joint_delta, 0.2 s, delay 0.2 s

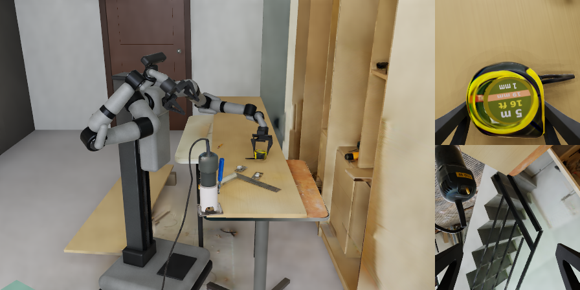R joints 42 77 126 -137 31 -37 -91, 283 -245 396, 77 4 -64, 29 87 40, 89. L joints -5 62 -1 -113 1 18 -81, 453 271 34, 6 -51 -86, -99 -13 1, 65. Camera 908 -1659 795, -32 88 -34, 94 34 0

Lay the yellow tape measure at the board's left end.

R500500500500500500500499 L493502484507503496513459
